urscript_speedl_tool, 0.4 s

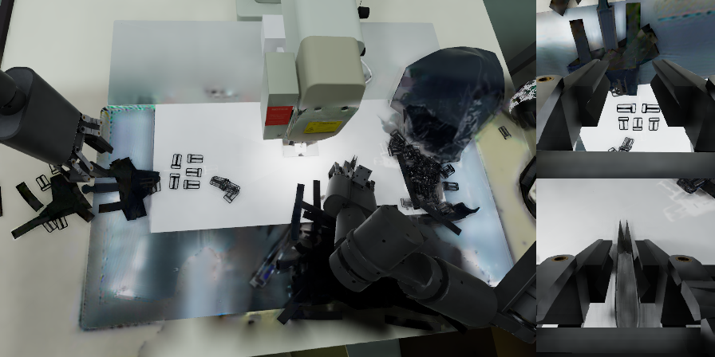R 251 621 212, 32 71 63, 89 0 -45, 19. L -259 532 187, 8 100 0, 3 0 100, 34. Camera 640, 9 95 29, 100 -9 0

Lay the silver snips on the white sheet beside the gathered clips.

speedl(in_tool([0.000, 0.000, 0.000, 0.00, 0.00, 0.00]), a=5) # right
rq_move(226) # right
speedl(in_tool([0.000, 0.000, 0.000, 0.00, 0.00, 0.00]), a=5) # left
rq_move(136) # left
